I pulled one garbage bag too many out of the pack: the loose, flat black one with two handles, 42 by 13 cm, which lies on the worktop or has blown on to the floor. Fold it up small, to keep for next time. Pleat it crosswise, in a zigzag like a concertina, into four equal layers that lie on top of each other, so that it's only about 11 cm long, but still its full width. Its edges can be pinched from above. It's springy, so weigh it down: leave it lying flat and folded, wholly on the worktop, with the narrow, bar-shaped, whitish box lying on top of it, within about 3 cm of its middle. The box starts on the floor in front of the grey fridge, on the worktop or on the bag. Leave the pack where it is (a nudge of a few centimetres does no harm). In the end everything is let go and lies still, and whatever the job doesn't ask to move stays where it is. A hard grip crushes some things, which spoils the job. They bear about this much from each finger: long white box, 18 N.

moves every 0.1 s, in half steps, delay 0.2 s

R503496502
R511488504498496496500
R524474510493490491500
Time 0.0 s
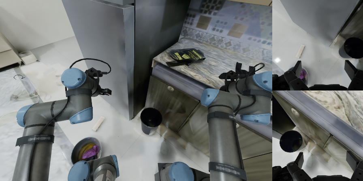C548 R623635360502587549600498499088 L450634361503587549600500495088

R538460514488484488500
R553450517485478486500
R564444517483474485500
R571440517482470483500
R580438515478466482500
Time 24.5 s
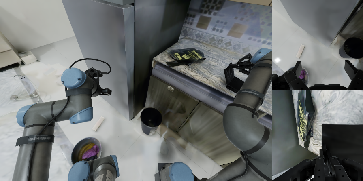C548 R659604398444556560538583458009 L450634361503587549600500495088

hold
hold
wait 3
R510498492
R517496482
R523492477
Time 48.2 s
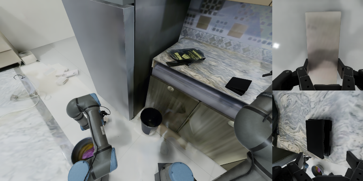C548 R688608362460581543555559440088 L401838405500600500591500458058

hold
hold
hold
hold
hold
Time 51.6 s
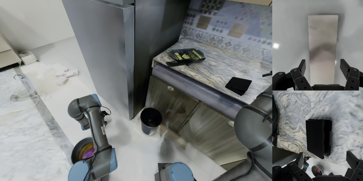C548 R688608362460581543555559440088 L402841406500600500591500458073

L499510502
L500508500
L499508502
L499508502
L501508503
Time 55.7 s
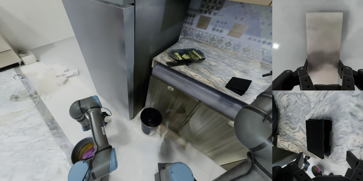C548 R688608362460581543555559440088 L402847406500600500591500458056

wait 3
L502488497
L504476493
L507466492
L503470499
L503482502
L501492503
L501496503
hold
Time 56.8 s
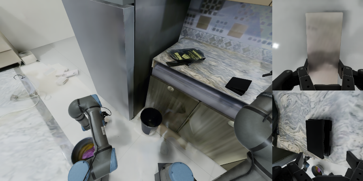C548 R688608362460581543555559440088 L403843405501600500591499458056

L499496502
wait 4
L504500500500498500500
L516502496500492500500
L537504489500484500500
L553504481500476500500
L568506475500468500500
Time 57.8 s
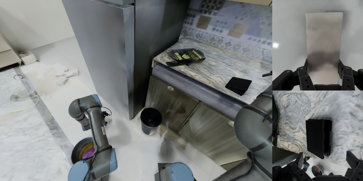C548 R688608362460581543555559440088 L404842405500600500592500460056

L579506468500462500500
L587508463500458500500
L589508455498456499500
L589506453498454499500
L588504450498456499500
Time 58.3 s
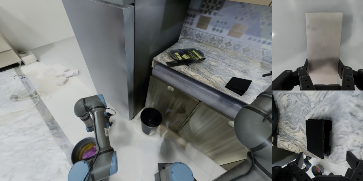C548 R688608362460581543555559440088 L420843399500600501599500486056

L583504449500458500500
L575504452499460502500
L564502454499462502500
L554502460498468499500
L540502468498476499500
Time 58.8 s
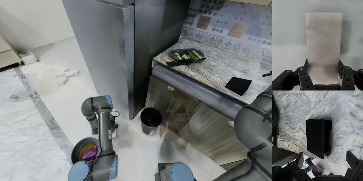C548 R688608362460581543555559440088 L439843389500600501598500520056

L526502480498486499500
L512502488
L503502495
hold
hold
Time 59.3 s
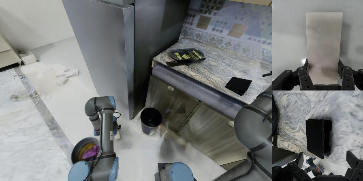C548 R688608362460581543555559440088 L445843384500600500594500533056

hold
hold
hold
hold
hold
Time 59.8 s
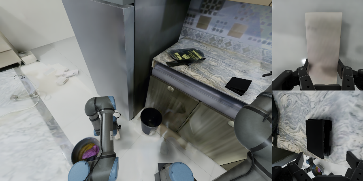C548 R688608362460581543555559440088 L446843384500600500594500533056

hold
L500504500
L500506500
L500508500
L500506500
L500506500
L500506500
L499506502
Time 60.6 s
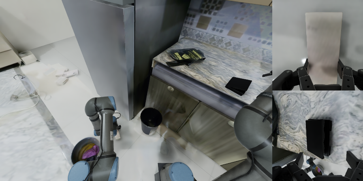C548 R688608362460581543555559440088 L446845384500600499594500533056

L499506502
L499506502
L500506500
L500504500
L500504500
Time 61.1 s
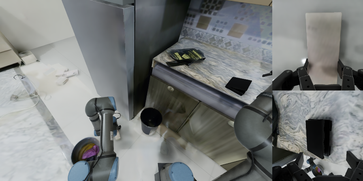C548 R688608362460581543555559440088 L446846384500600499594500533056

L499504502
L499506502
L499504502
hold
hold
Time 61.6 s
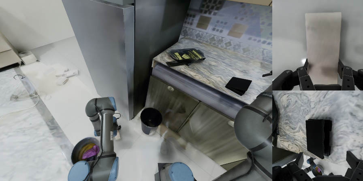C548 R688608362460581543555559440088 L446847384500600500594500533056

hold
hold
L500500500502500501532
L500500500502500501532
L500500500500500500532
L501500498498500499518
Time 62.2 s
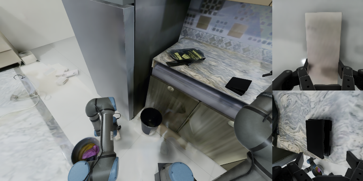C548 R688608362460581543555559440088 L445847384500600500594500533063

L501500498500500500505
hold
hold
hold
hold
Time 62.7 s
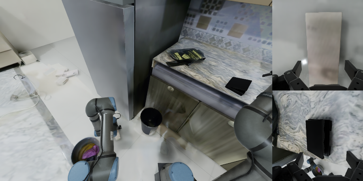C548 R688608362460581543555559440088 L445847384500600500594500533088

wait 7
L490490508
L462458529
L421410555500498500500
L377362574500496500500
L344326570500494500500
L321302554500492500500
L313288529500492500500
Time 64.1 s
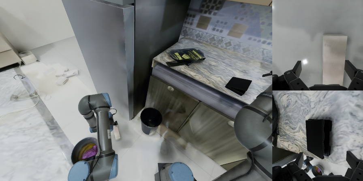C548 R688608362460581543555559440088 L431831393500600500594500535088

L317290503500492500500
L335304477
L362332462502494501500
L398370460
L436418471
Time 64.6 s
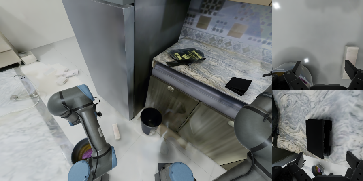C548 R688608362460581543555559440088 L392786396500600500592500540088

L471462485
L491490495
hold
hold
hold
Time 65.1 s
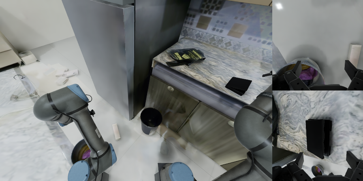C548 R688608362460581543555559440088 L381772391500600500591500541088

R494498506
R472494523499494497500
R437486547499488495500
R398480570499480490500
R364476584500474488500
R330474595502468485500
R299472592503462483500
R272474583505460480500
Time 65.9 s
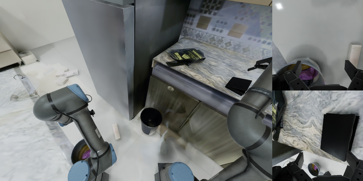C548 R669605375460583538565555448088 L381772391500600500591500541088

R251478567507456481500
R234486545509454480500
R227492517514452480500
R227500489516452481500
R236508462519452483500
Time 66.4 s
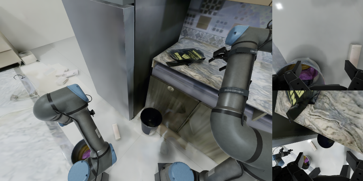C548 R616601391462588529586546476088 L381772391500600500591500541088

R248518439520452486500
R267528415522454490500
R289536401521456492500
R314544390522458494500
R340548386523458497500
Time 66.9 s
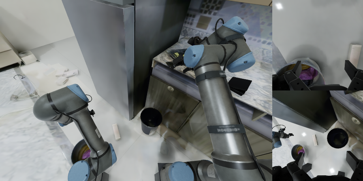C548 R559605380461588528592536515088 L381772391500600500591500541088

R366550388521462501500
R391550394519466504500
R413550404516470505500
R431546417514474504500
R446538433510478503500
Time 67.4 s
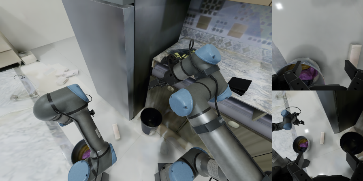C548 R527616356453583529583530547088 L381772391500600500591500541088

R462528450507484504500
R479518469505490503500
R490508485
R498502496
hold
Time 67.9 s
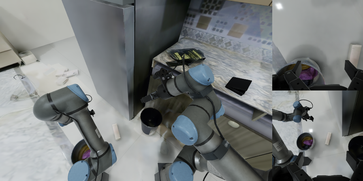C548 R517623343447580528575529560088 L381772391500600500591500541088

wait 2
R496502502
R487506513497502498500
R469516528495502497500
R452524546491502495500
R433536558491502492500
R420546571487502490500
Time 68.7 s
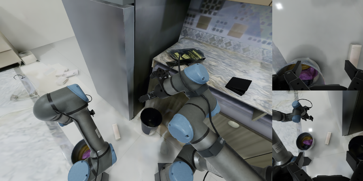C548 R514625346448581527576529559088 L381772391500600500591500541088

R405564581484504488500
R395582591484504488500
R382602593483504485500
R376624596481504484500
R371646596481504482500
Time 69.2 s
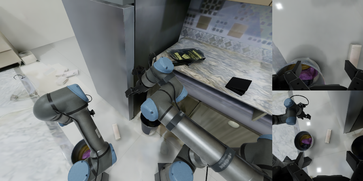C548 R494638363456588519579528554088 L381772391499600500591500541088

R372670594481506482500
R373692585482506480500
R379714575480506479500
R385734564480506479500
R399748552480506479500
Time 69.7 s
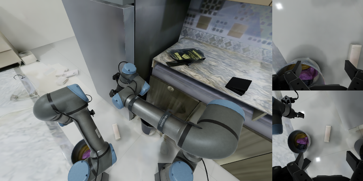C548 R466675384470595507585524546088 L381772391499600500591500541088

R412760539483506478500
R428766523483504478500
R444768509484504479500
R463764496484506479500
R477754484486506480500
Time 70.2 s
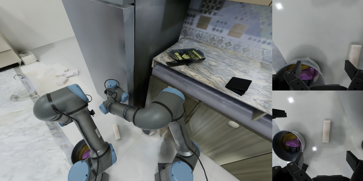C548 R446731393486599493590515540088 L381772391499600500591500541088

R491740476488504481500
R504718470490502482500
R512694468491502483500
R517666468492504486500
R516636470494502490500
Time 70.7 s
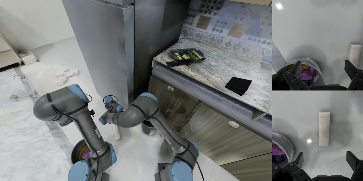C548 R443785389501599484593505536088 L381772391499600500591500541088

R514598476497502493500
R509560485
R503526495
R501508498
hold
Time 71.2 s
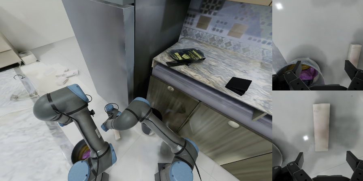C548 R446809384506598481594501534088 L381772391499600500591500541088

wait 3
R496538502
R493618503
R496690502499500497500
R504682498
R504600498
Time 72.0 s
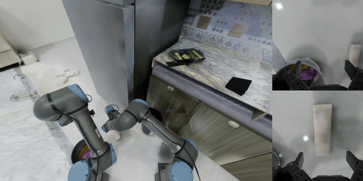C548 R445821384507598481594501534088 L381772391499600500591500541088

R501530498
R499500502
R499498502
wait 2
R500506500
R500512500
R500518500
R500516500
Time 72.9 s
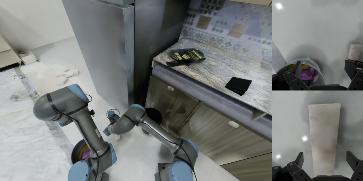C548 R446839384508598480594500534088 L381772391499600500591500541088

R500516500
R500514500
R500512500
R500510500
R500510500
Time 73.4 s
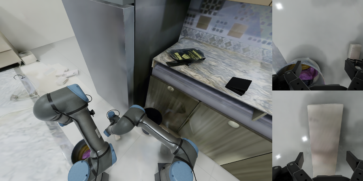C548 R446843384508598480594500534088 L381772391499600500591500541088

R500510500
R500508500
R500508500
R500508500
R500508500
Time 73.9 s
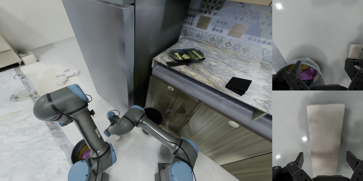C548 R446844384508598480594500534088 L381772391499600500591500541088

R500506500
R500506500
R500508500
R500508500
R500508500
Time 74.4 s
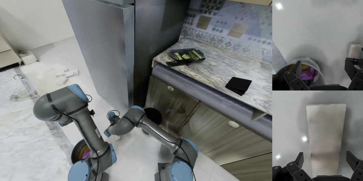C548 R446846384508598480594500534088 L381772391499600500591500541088

R500506500
R500506500
R500506500
R500506500
R500504500
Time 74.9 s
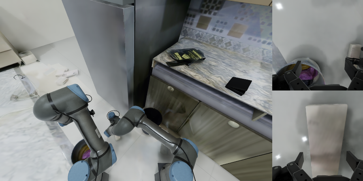C548 R446847384508598480594500534088 L381772391499600500591500541088

hold
hold
hold
R500502500500500500468
R500500500500500500468
R500500500500500500468
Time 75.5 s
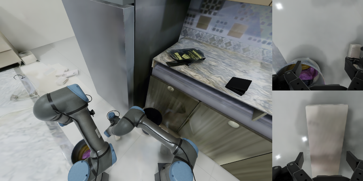C548 R446847384508598480594500534087 L381772391499600500591500541088

R500500500500500500484
hold
hold
hold
hold
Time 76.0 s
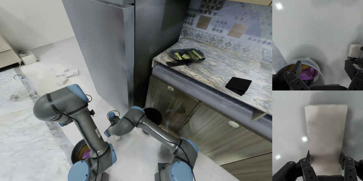C548 R446847384508598480594500534055 L381772391499600500591500541088

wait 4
R501488498
R502476497
R502464497
R498470499
R498470499
R500470500
R500462500
R500462500
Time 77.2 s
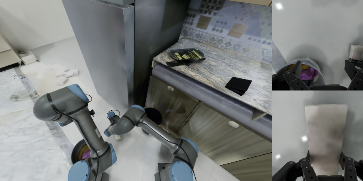C548 R446842383508598480594499534055 L381772391499600500591500541088

R498472499
R498486499
R498496499
hold
hold
